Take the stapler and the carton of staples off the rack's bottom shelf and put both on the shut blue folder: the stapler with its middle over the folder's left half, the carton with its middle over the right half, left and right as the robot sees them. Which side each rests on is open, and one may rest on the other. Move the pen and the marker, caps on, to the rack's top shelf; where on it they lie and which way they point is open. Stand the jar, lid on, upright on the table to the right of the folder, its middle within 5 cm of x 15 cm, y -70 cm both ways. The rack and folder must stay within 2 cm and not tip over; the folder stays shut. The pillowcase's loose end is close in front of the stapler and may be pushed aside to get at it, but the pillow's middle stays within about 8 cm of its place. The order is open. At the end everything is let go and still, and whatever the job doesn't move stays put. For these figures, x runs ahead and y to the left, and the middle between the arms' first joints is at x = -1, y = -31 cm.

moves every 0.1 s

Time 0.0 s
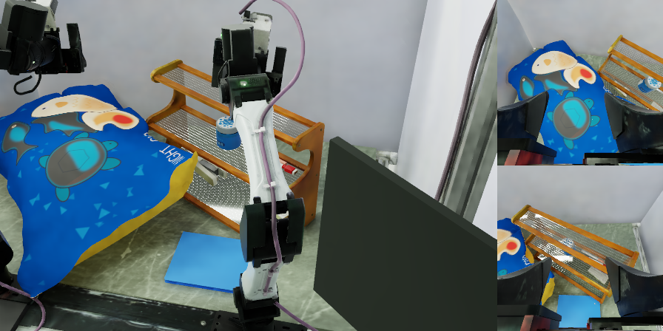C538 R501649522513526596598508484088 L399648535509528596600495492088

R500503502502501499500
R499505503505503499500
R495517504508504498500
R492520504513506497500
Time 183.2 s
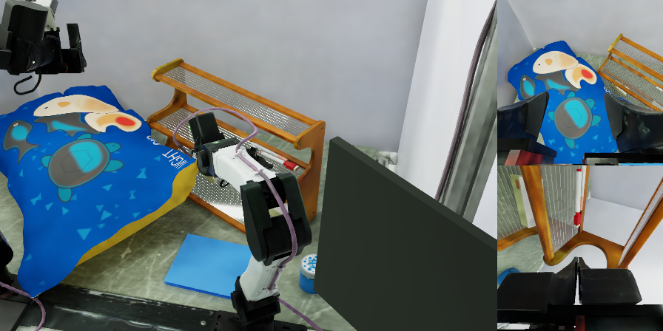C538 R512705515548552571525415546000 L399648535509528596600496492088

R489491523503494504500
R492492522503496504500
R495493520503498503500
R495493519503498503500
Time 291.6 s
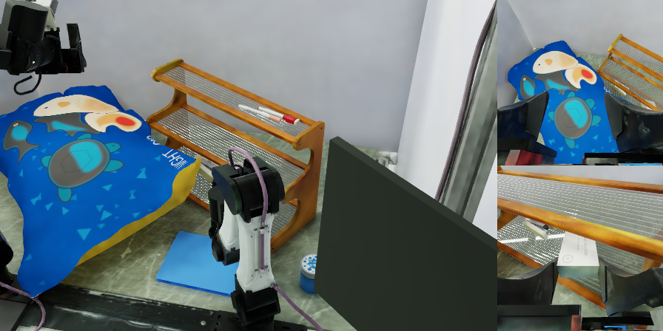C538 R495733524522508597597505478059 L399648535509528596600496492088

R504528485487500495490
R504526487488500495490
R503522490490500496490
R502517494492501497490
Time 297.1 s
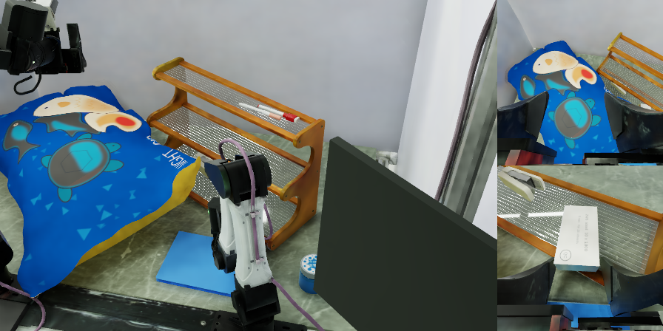C538 R495751520519526595598499480071 L399648535509528596600496492088

R505492513503503499500
R505492512503503499500
R505492512503503500500
R505492512503503500500
R505492512503503500500
R505492512503503499500
R505492511503503499500
R505491509503503500500
R506491506503504500500
R506491503503505500500
R506491503503505499500
R506491500502505499500
R507491497501505499500
R507491497501505499500
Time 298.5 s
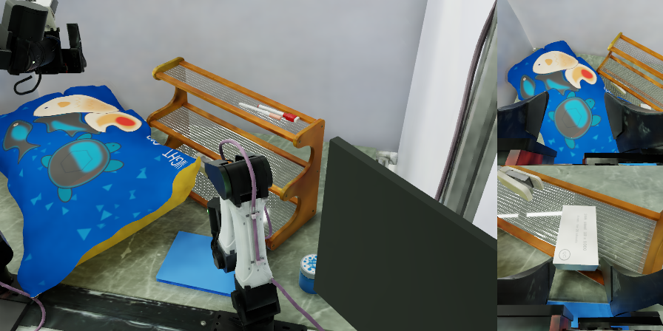C538 R496751520521526594598498479071 L399648535509528596600496492088

R505489499503503500500
R501488501504501500500
R500489502504500500500
R500489502504501500500
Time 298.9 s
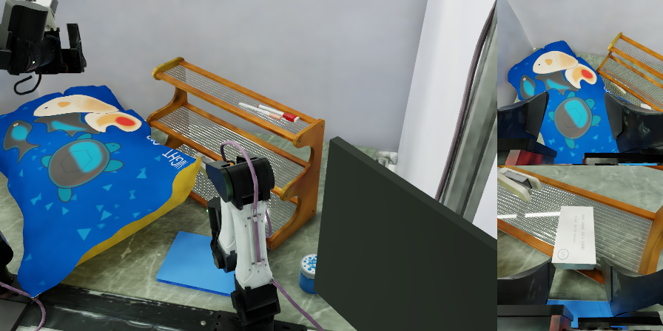C538 R496750519522526594597498478071 L399648535509528596600496492088

R501488503504501500500
R501488503504501500500
R501489503504501500500
R501490503503501500500
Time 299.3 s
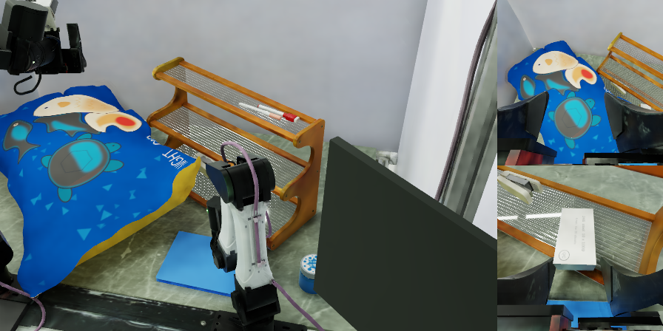C538 R496749519522525594597499478071 L399648535509528596600496492088

R501492502
R501493502
R501497501
hold
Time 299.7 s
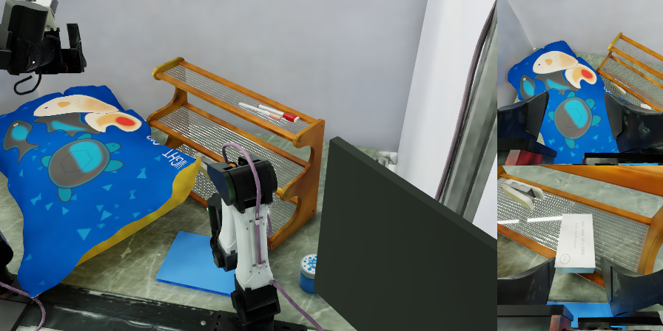C538 R496747520523523595597500477071 L399648535509528596600496492088

hold
hold
hold
R500502502499500500505
R500502504499500500505
